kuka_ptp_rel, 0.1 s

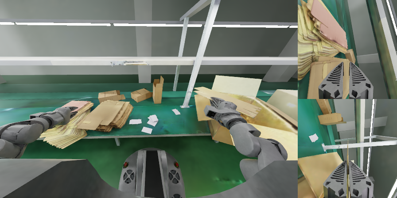R joints -120 4 17 -152 -79 -4 30, 241 -386 327, 97 -25 -7, 4 -11 99, 5. L joints 118 32 -40 -122 -124 5 37, 267 568 214, 90 22 -39, 42 -13 90, 23. Base. Head 0 30. Camera -236 26 609, 86 0 -51, 0 -100 0

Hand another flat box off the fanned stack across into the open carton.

R: PTP_REL {A1 2.78, A2 0.96, A3 -1.33, A4 0.90, A5 -3.43, A6 -2.43, A7 2.05}
R: GRIP(0.0)
L: PTP_REL {A1 -0.37, A2 0.42, A3 0.04, A4 0.95, A5 0.85, A6 -0.72, A7 0.57}
L: GRIP(25.2)
